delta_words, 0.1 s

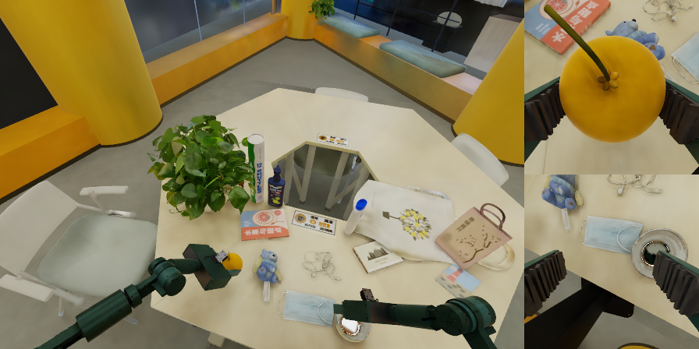R 252 787 207, -33 90 29, 94 34 2, 80. L -114 870 378, 53 77 36, 62 -6 -78, 69. Base. Camera 1003, 0 73 69, 100 0 0

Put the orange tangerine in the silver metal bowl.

R left 33 up 9 away 21 ccw 1 tipleft 13 L right 31 up 29 near 17 tipaway 6 cw 6 tipright 10 close 11 B500500500
